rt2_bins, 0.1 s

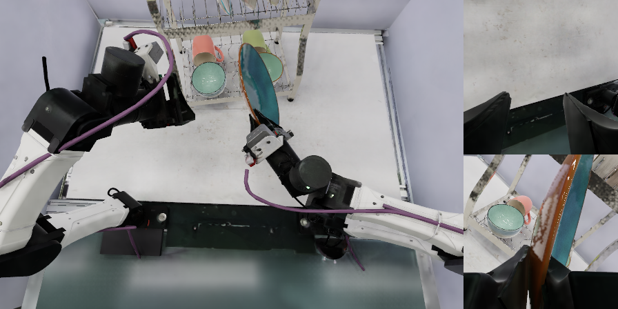R 218 -43 310, 81 58 8, 47 -72 51, 10. L 215 128 307, 55 -41 -73, -8 -89 44, 60. Camera -38 -2 827, 30 1 -95, 4 -100 0

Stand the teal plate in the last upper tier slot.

0 129 125 137 132 127 129 255 128 128 128 128 128 128 87
